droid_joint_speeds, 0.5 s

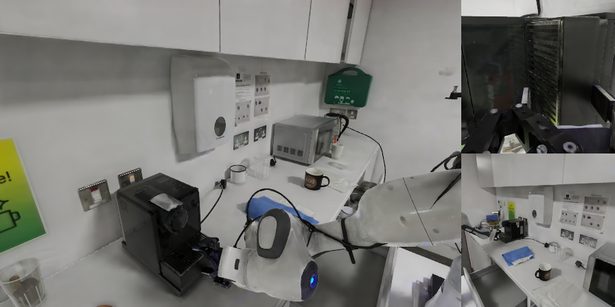R joints -90 -46 120 -104 -85 170 47, 622 453 72, 91 3 -42, -42 -2 -91, 70. Camera 230 783 594, 60 -72 -35, -76 -64 0

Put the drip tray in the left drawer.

[0.00, -0.04, 0.00, 0.01, -0.03, 0.01, 0.07, 0.20]
